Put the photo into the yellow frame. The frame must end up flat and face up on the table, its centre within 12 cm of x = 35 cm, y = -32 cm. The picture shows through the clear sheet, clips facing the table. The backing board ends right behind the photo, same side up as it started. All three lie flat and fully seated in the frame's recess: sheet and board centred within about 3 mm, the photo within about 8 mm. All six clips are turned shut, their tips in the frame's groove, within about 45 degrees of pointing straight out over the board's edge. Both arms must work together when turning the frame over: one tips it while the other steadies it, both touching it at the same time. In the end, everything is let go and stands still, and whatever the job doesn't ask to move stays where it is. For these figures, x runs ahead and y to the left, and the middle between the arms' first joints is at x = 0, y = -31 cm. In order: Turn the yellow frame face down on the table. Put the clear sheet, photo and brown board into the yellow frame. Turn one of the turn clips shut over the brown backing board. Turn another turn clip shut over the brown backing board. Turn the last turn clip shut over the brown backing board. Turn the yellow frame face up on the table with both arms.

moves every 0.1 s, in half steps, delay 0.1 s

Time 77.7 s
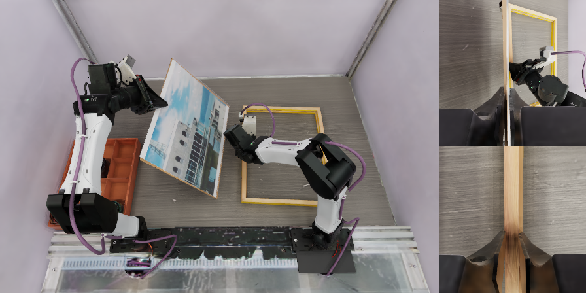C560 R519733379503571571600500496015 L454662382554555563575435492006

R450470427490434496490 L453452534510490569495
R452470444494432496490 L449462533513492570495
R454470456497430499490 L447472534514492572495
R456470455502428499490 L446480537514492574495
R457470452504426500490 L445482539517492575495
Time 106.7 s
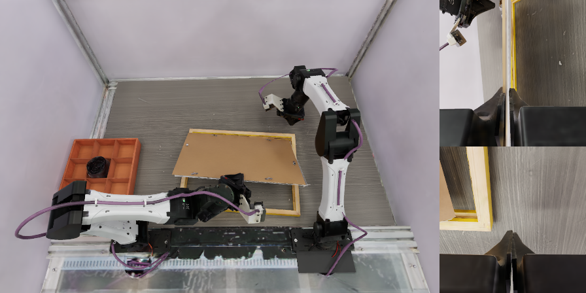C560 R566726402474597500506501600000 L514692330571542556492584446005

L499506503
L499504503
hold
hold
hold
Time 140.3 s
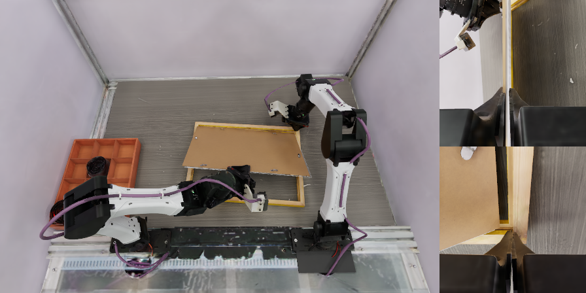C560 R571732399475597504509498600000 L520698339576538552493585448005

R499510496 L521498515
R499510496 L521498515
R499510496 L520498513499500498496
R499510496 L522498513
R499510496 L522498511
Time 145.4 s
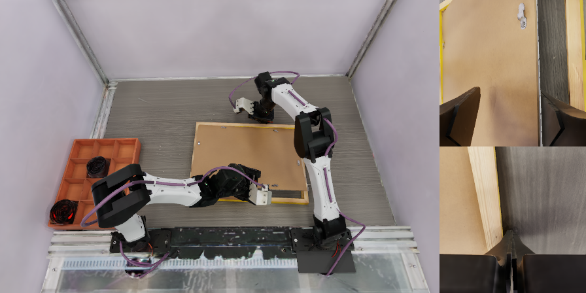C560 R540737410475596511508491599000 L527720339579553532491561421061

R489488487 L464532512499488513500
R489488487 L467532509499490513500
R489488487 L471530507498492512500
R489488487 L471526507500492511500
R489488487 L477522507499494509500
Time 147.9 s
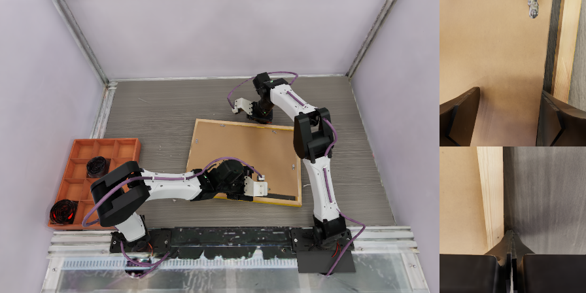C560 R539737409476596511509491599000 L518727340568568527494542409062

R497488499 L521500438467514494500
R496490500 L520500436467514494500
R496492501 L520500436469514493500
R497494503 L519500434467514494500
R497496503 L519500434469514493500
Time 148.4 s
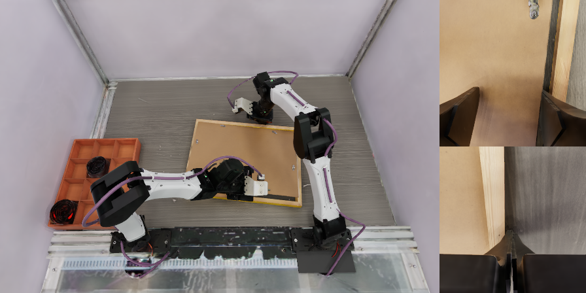C560 R539736409476597510510492599000 L519727339568569526494540408063

R497496503 L520500436469514493500
R498496505 L520500436469514493500
R498496505 L520500436470514495500
R498496505 L520500436470514495500
R498498505 L517500440470514495500
R499498509 L515498447474514495500
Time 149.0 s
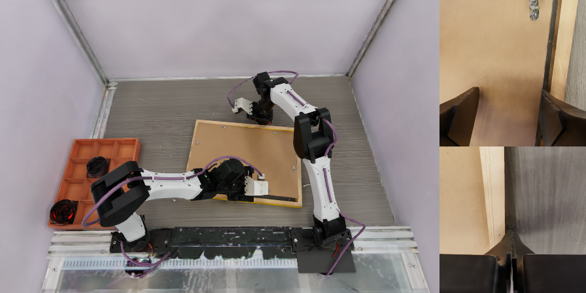C560 R538736408475596508510494599000 L519728337568570523496535406062

R501498513506500500500 L516492466486514493500
R502498516508500499500 L516490476495514493500
R503498518508500499500 L513490489500512494500
R503498518508500499500 L507490497503508497500
R504498516507500497500 L505492502506506498500
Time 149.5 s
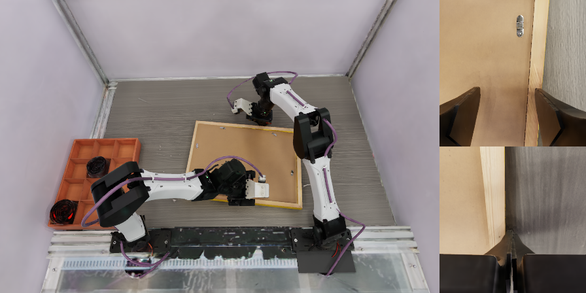C560 R538736407474596507509495599000 L520728331570571512493524403061

R505498513507500497500 L502492506507502497500
R506498515507500497500 L500496506506502500500
R505498513506500498500 L500498506
R506498510 L498502505
R505498507 L497504503
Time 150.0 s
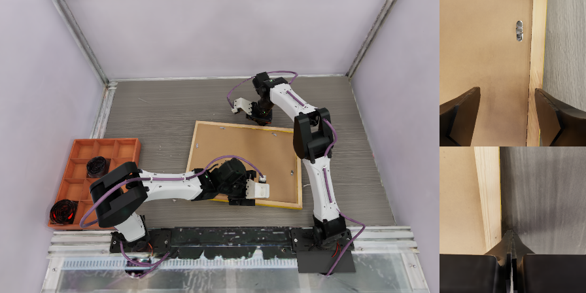C560 R538736408474596509510494599000 L521727331571569512491526404061

R504498505 L497504503
R504498505 L497504503
R501498504 L497504503
L497504503
L496504501
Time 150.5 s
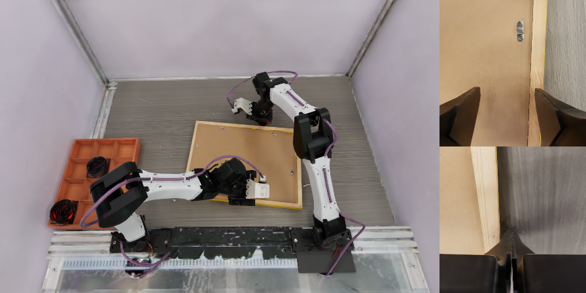C560 R538736408475596509510493599000 L521727331571569512490527404061

L498504501
L498504501
L498504501
L498504501
L499504498
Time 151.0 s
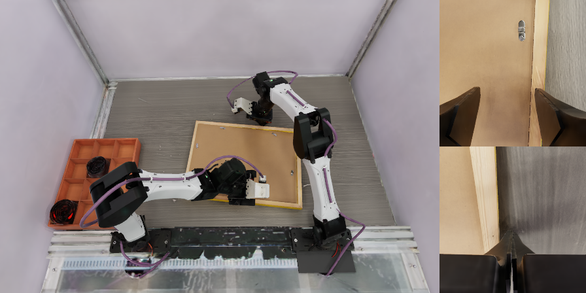C560 R538736408475596510510493599000 L521727331571569513491527404061

L499504498
L499504498
hold
R500492500 L496496500
R500482500 L491488499
R502460499500502500500 L483476505496496501500
R505444496 L471464509494492500500
R515446479493514498500 L459464521487480501500
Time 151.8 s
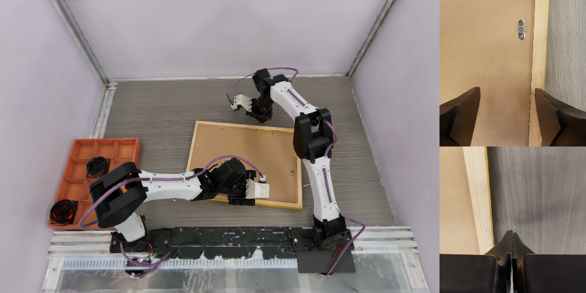C560 R537732410474596512509490599000 L520726331571569513491527404061

R525450466493524498500 L451470534479468502500
R539474446488538498500 L446484538472460505500
R551478433489550500500 L445494539468456506500
R556478435494558500500 L444496537465454505500
R554478446499564503500 L444492537465452505500
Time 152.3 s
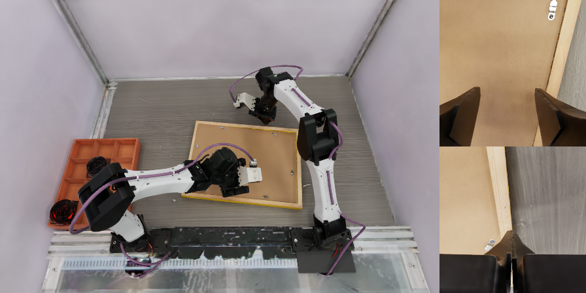C560 R541727403477597510522495597000 L512723339567572519509518402061

R551480454503566503500 L446490538465450503500
R549486455503566503500 L446488538467450503500
R548492453501566502500 L446490537465450503495
R548492453501566502500 L443494535465450505495
R548492453501566502500 L443496535464450506495
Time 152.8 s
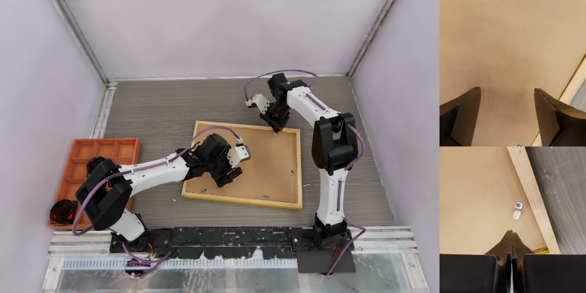C560 R551725393482597515553497585000 L503722348559576526538502407058

R548494449501566502500 L444502533464450506500
R550492448501566502500 L442508532462450507500
R550494448501566502500 L440514528460452507500
R550496448501566502500 L440512528460452507500
R550498448500566500500 L443510529460452507500
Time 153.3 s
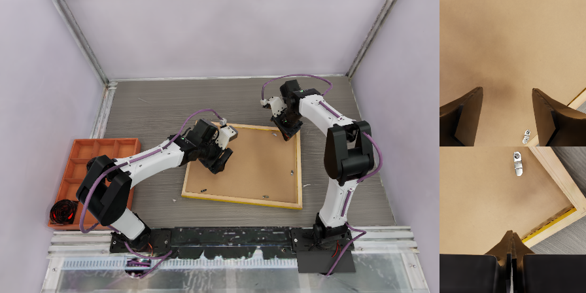C560 R559724383487597519579499562000 L494720357550581529563489423055

R550500446500566500500 L444508527459452505500
R550500446500566500500 L443510525459452505500
R551502443498566501500 L442510521459450505500
R551502443498566501500 L443508520458452504500
R551502443497566499500 L443508520458452504500
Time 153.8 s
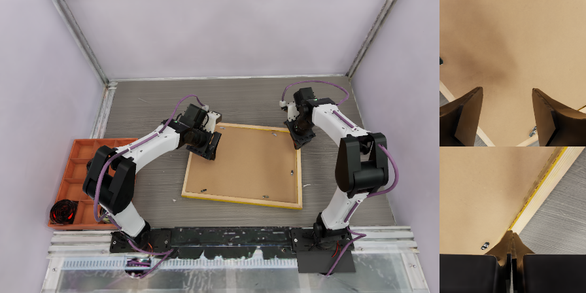C560 R568723373493598521595500531000 L484721367540587528583479448055

R550504441497564499500 L443508520457452504500
R546510443497560499500 L446510517458454504495
R542516444497556499500 L451514511458456504495
R531532458497544499500 L463524500467466503500
R519542473497532499500 L474532489471476503500
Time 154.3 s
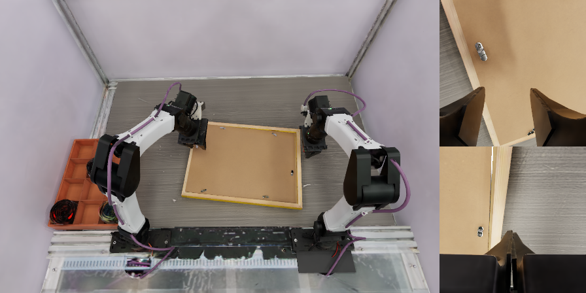C560 R576723364499598521600501499000 L475721376531592524594474477051

R512540487499522498500 L484530483479486502500
R508540493501514497500 L490524480483490500500
R507540495500512496500 L491520482485494500500
R508542493499510496500 L489520483487494501500
R508540493497510497500 L489522483487496501500
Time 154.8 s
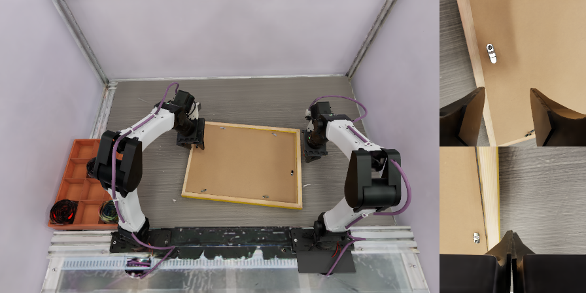C560 R577727362501598522600501491000 L473724376529593521595474484051

R507540491497508497500 L491524482487496501500
R506544489494508496500 L491524482487496501500
R506544487494508496500 L491522482487496501500
R506540487494508496500 L490522480487496501500
R506534487495508498500 L490522480486496501500
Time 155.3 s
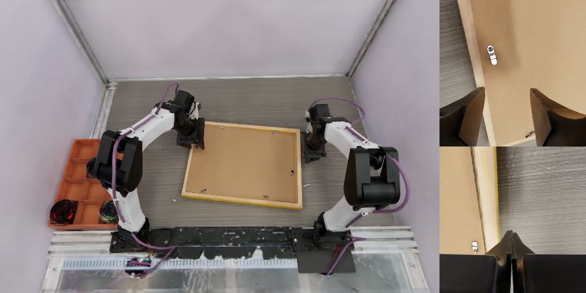C560 R577731363501597522600501491000 L473724376529593521595474485051

R507528484495508498500 L490520480487496501500
R507526484495508498500 L493514483489498500500
R506524483492506497500 L499504486493500498500
R506524483492506497500 L501498491
R505520485492506497500 L502498495
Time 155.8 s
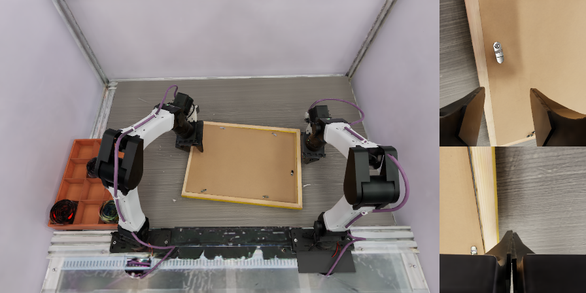C560 R577732363501597522599501490000 L472727375529594517596473488051

R504514490495504498500 L500498496
R503506497
hold
hold
hold
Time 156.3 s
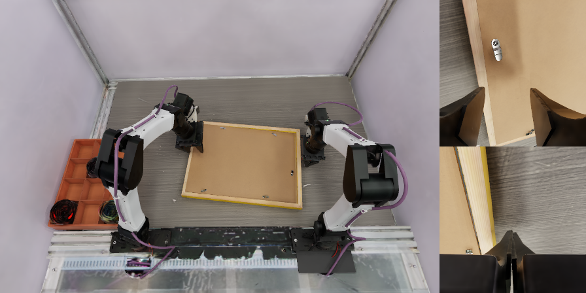C560 R578734362503598520599499488000 L472727374529594516595473488051

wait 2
L501496502
R497500499 L501498502
R494500500 L501502502
R489500500 L501508502
R483500500 L501514504
R486500501 L502512506
R484498502 L504514509
R486498501 L504518511
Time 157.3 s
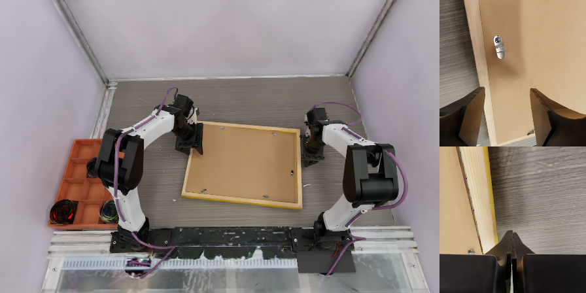C560 R577734362503598520599499487000 L472729373529595515596473488051

R488498503 L504520511
R490498502 L504518511
R490498502 L505518513
R493498503 L504516511
R493498503 L504514509
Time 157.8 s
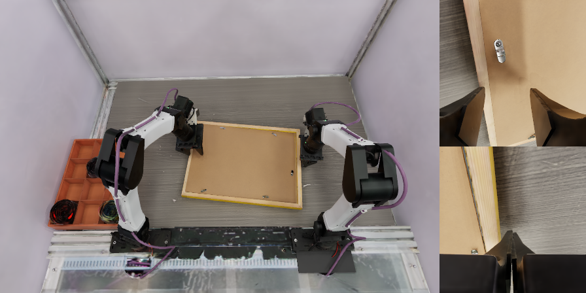C560 R576735362503598520599500487000 L472730373529594515595473488051

R494498502 L504512509
R496496501 L504510509
R499496503 L503510507
R499496503 L502506506
R499496503 L502506506
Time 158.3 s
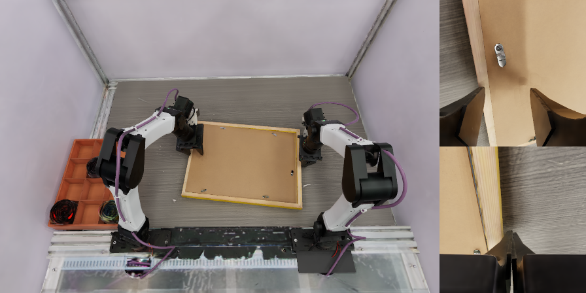C560 R575735361503598519599499487000 L472731373529594516595473488051

R499496503 L502506506
R499496503 L502506506
R501496504 L502506506
R501496504 L502506506
R501496502 L502506506
L502506506
L502506506
L502506506
L502506506
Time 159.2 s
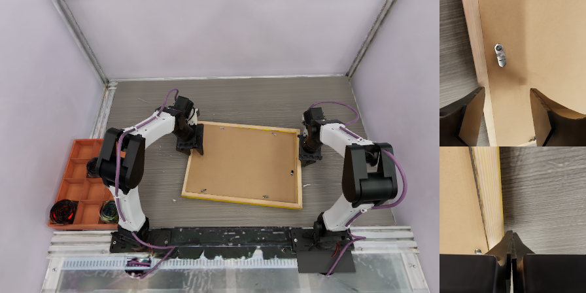C560 R575734362503598520599499487000 L472731373529594516595473488051

L502506506
R498500501 L504506505
L509506505
R494500502 L517504504
R490500502 L525504503
R488500503 L529504503
R486500503 L534504504
R490500502 L535502501
R491500504 L532502500
R490502502 L532502498
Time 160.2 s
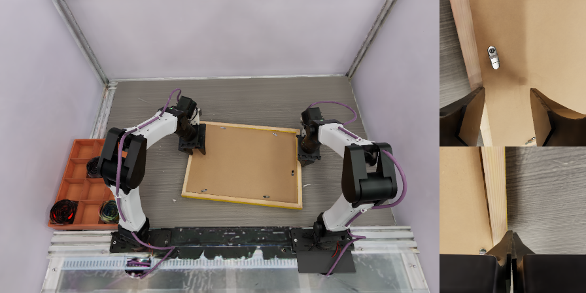C560 R574734362504598520599498488000 L474731374529594517596473488051

R490502502 L533502497
R490502502 L532502498
R490502502 L524490501
R490502502 L516484507
R490502502 L514484507
